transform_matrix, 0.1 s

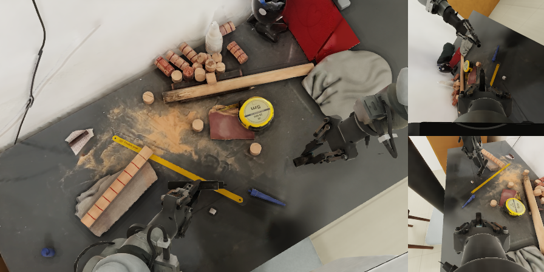R 260 -235 49, -2 55 -84, 100 -4 -5, 19. L 292 -7 76, 41 -66 -63, -67 25 -70, 18. Camera 148 42 1098, 22 -10 -97, -40 -92 0
right matrix: 0.063 0.998 -0.019 0.260 0.836 -0.042 0.547 -0.235 0.545 -0.050 -0.837 0.049; gripper: 0.019
left matrix: -0.622 -0.667 0.410 0.292 -0.708 0.254 -0.659 -0.007 0.336 -0.700 -0.630 0.076; gripper: 0.018

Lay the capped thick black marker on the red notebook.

right matrix: 0.155 0.986 0.054 0.270 0.820 -0.159 0.550 -0.233 0.551 -0.041 -0.833 0.063; gripper: 0.000
left matrix: -0.669 -0.604 0.433 0.307 -0.678 0.257 -0.688 -0.032 0.304 -0.754 -0.582 0.079; gripper: 0.000
